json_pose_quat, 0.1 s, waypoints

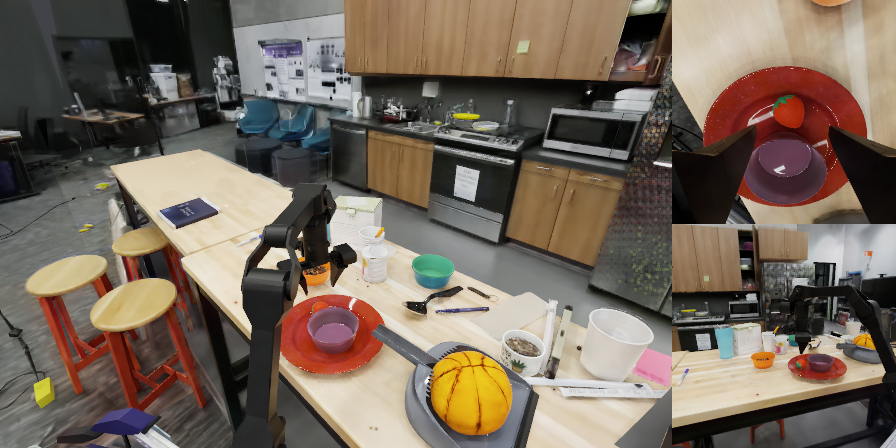R 334 202 101, 3 2 -100, 93 -36 2, 66. Camera -121 -329 613, 63 64 -44, 70 -71 -4
{"arm": {"position": [0.334, 0.202, 0.101], "rotation": [0.000, 0.824, 0.567, 0.017], "gripper": 0.066}}

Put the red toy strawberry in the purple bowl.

{"arm": {"position": [0.334, 0.202, 0.066], "rotation": [0.002, 0.822, 0.569, 0.018]}}
